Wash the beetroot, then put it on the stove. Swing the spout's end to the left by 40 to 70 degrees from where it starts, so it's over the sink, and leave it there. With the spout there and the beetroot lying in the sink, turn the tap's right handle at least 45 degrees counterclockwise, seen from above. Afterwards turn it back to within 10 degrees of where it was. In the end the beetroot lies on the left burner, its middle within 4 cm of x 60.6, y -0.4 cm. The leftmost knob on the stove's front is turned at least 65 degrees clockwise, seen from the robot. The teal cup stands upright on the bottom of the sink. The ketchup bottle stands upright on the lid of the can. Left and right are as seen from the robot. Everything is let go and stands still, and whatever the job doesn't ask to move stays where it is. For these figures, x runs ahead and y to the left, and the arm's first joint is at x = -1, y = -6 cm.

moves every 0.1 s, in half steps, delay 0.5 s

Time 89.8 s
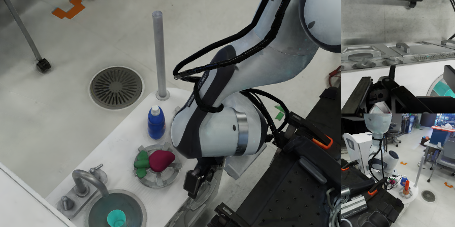C558 R517760353485594468443465426071e563595351

hold
hold
hold
hold
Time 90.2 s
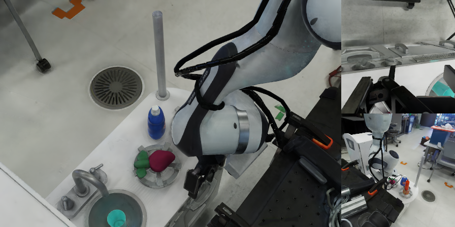C558 R517759353484593467442464427071e563594352

hold
hold
hold
hold
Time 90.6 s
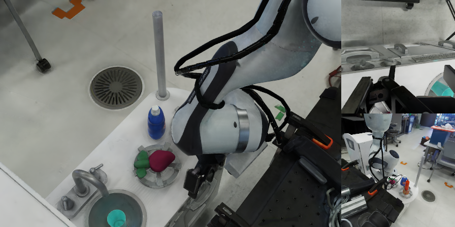C558 R517758352484593466442464427071e563593352

hold
hold
hold
hold
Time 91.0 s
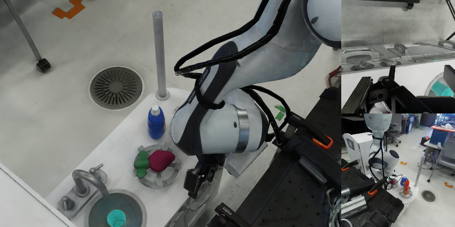C558 R517758352484593466442464427071e563593352

hold
hold
hold
hold
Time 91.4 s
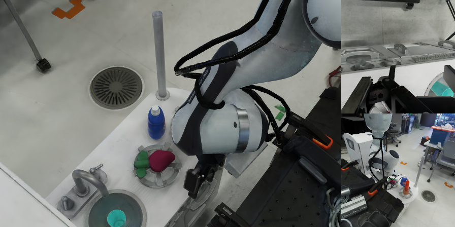C558 R517758352484593466442464427071e563593352

done
